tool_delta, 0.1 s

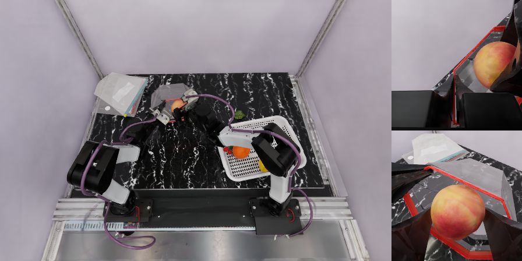R -76 770 568, -64 14 75, 76 0 65, 76. L -145 736 573, 53 -15 83, 72 59 -36, 1. Camera 948, -1 86 51, 100 1 0

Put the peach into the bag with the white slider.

R502502510498505500496 L503498501501501500499
